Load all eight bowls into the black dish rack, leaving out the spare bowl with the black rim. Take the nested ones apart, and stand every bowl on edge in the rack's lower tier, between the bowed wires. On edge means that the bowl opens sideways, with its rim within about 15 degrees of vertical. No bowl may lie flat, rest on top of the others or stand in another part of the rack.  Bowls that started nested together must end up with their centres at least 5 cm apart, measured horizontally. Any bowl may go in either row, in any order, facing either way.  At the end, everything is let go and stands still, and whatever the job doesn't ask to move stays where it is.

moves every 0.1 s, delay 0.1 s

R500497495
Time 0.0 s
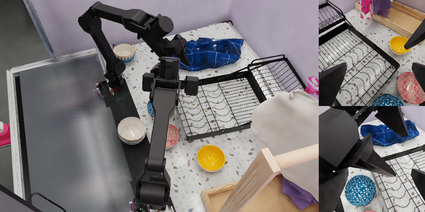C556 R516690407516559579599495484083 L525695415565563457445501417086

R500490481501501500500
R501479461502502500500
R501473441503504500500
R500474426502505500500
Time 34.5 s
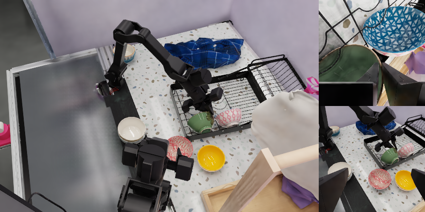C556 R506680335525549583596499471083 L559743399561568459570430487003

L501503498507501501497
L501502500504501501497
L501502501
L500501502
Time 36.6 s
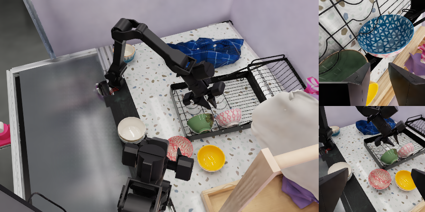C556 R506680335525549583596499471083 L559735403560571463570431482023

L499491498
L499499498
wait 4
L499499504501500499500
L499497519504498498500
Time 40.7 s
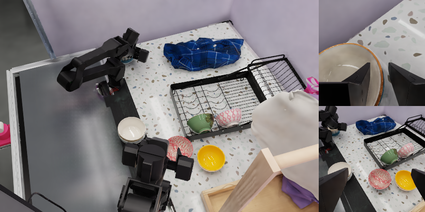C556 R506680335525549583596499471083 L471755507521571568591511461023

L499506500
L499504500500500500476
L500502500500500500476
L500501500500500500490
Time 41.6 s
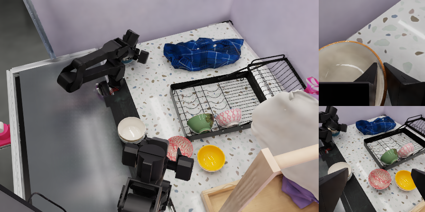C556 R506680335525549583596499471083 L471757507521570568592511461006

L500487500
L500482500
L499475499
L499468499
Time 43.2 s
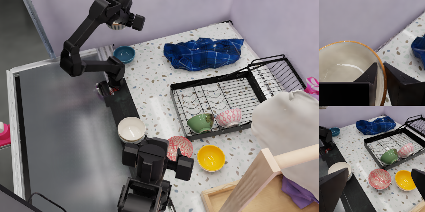C556 R506680335525549583596499471083 L469703504522569569591510461006

hold
L501500501
L507499503500500497493
L516498506499500493493
L525498509498500490493
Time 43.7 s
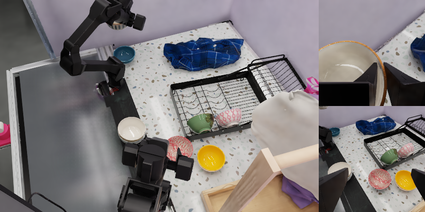C556 R506680335525549583596499471083 L471702505523569568592508461006

L534498511498501487493
L542498511497501484493
L549497510496501482493
L555498508494501480493
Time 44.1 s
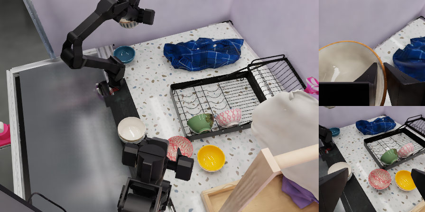C556 R506680335525549583596499471083 L486702509536567565591489460006

L562499505492502478493
L566500501490503477494
L570501495487504476493
L573503489485505476493
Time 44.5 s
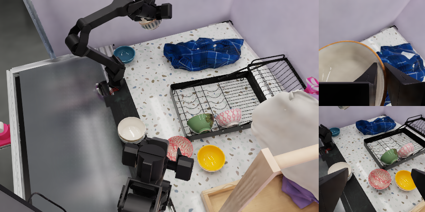C556 R506680335525549583596499471083 L511702511556561556583459462006

L574504482483505476493
L573506475481506477493
L571508468479507478493
L568509461478508479494
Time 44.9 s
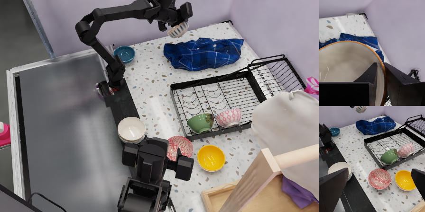C556 R506680335525549583596499471083 L541704502576552538563428472006

L564511454476509480493
L558512449474510483493
L551513445474511485494
L545514442474512487493
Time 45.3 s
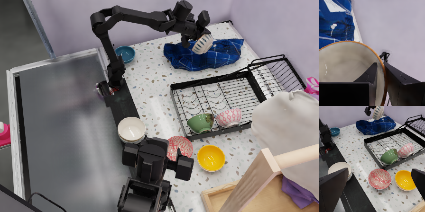C556 R506680335525549583596499471083 L565709483591540513541409495006

L537515440475512490494
L530514439475513492494
L523514441476513494494
L516515443478513495493
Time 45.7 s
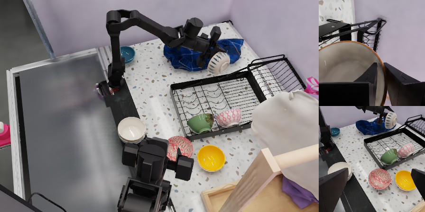C556 R506680335525549583596499471083 L579715459595528486530407522006

L510514446480512497494
L506512452482511498493
L503511457484510499493
L501510464486509500494
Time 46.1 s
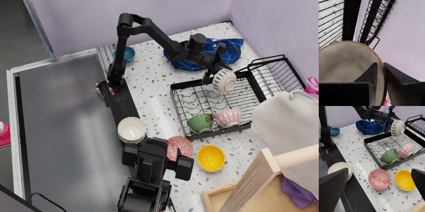C556 R506680335525549583596499471083 L582720438592518466532415541006

L499508472489507501494
L498505480493505501493
L498502488496503500494
L500500495
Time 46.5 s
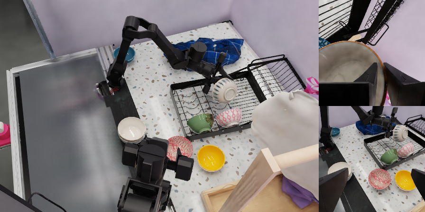C556 R506680335525549583596499471083 L582723428589514457537421549006

hold
hold
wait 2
L502504497500500501494
L504510495501499502494
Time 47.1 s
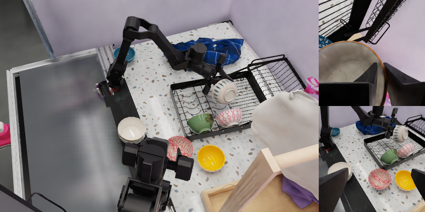C556 R506680335525549583596499471083 L582723428589514456537422550006

L506512493502499502494
L505510495501499502494
L504510495501499502494
L504511494
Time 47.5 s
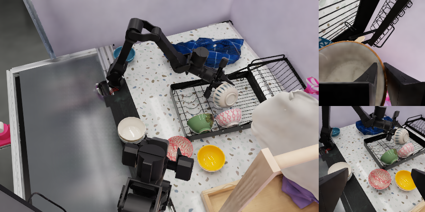C556 R506680335525549583596499471083 L584728425589517457539422549006

L504512493
L503510494
L502510495
L502511494499500500494
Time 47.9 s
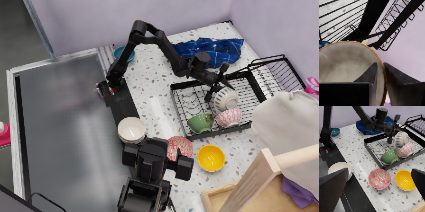C556 R506680335525549583596499471083 L585732423589518457539422549006

L502508496
L502506497496501501494
L502506497494501501494
L502508497493502500494
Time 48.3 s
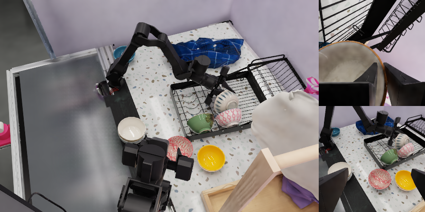C556 R506680335525549583596499471083 L586736421588517457540424551006

L502508496493502500494
L502507495496504503494
L503506495498505505494
L504506494499506506494
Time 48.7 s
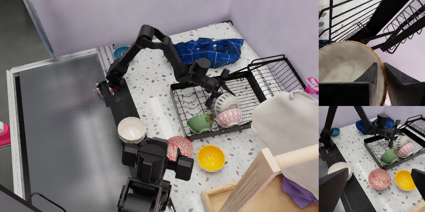C556 R506680335525549583596499471083 L586739420586516452544429556006

L504507494500506506494
L502504496500504504494
L502502497503503502494
L502502496506504501494
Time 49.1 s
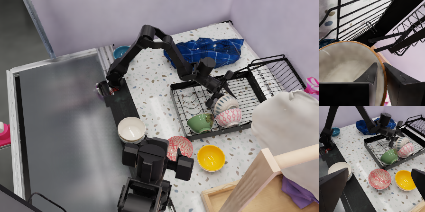C556 R506680335525549583596499471083 L587741418582522446552433552006

L502501494509505499494
L501501494510504498494
L501499496507502499494
L501499498507502499494
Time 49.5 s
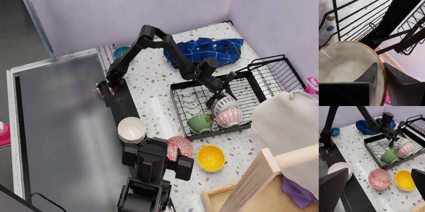C556 R506680335525549583596499471083 L588742416579527444555427541006

L501500498510503499494
L500501499512503500494
L499503500513502500494
L500503500512502501494
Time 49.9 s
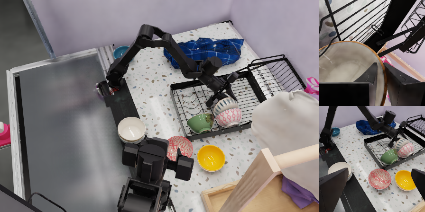C556 R506680335525549583596499471083 L588743415576534445556422529006

L500504501512502501494
L500501499510502500494
L500500498508502500494
L501500497507502501494
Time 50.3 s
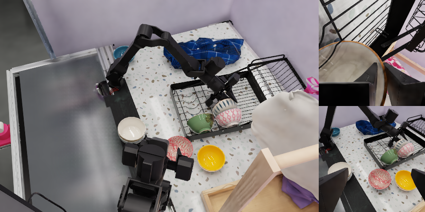C556 R506680335525549583596499471083 L587744414574542448557419515006

L501499497507502501494
L501499496507502501494
L501499497507502500494
L501500498504501500494
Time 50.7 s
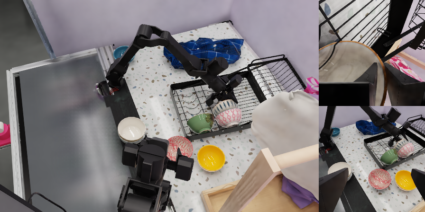C556 R506680335525549583596499471083 L587744413572548450558419506006

hold
hold
hold
L500500500500500500517
L500500500500500500517
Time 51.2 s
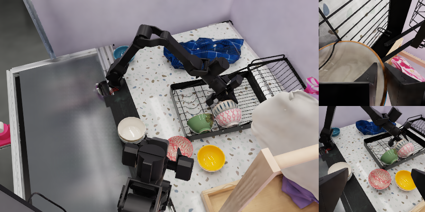C556 R506680335525549583596499471083 L587744412571549450558419503006

L499500504500500500515
L498498507
L496497511
L495494511
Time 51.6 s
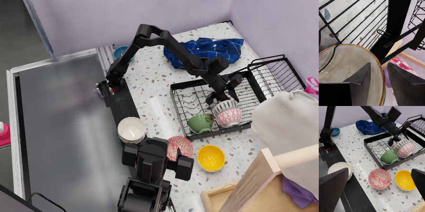C556 R506680335525549583596499471083 L588743415572549451558418504022

L496496508
L497487505
L497476505
L497462503
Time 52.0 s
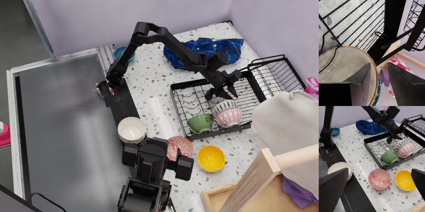C556 R506680335525549583596499471083 L586739418572549451558419504022

L497453501
L497451500
L497450500
L497451500
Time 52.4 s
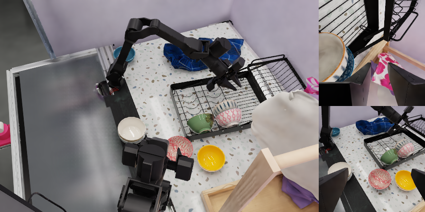C556 R506680335525549583596499471083 L586721419572549451558418504022

L497451500
L497450500
L497451500
L498470500
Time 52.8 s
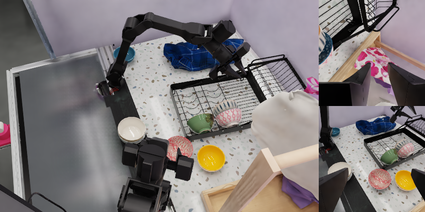C556 R506680335525549583596499471083 L586701419572549451558418504022

L499491499
L500503499
L499502499
hold
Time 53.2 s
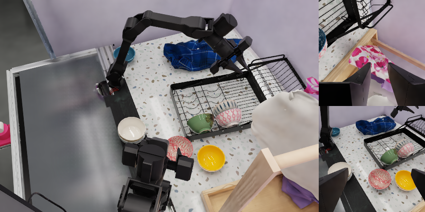C556 R506680335525549583596499471083 L586697419572549450558418504022

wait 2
L500497500
L500495500
L500489500
L500487500
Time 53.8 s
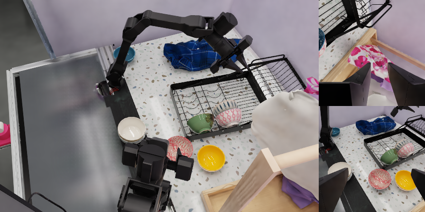C556 R506680335525549583596499471083 L586695419572549450558418504022

L499480501
L499476500
L499484500
L500494500
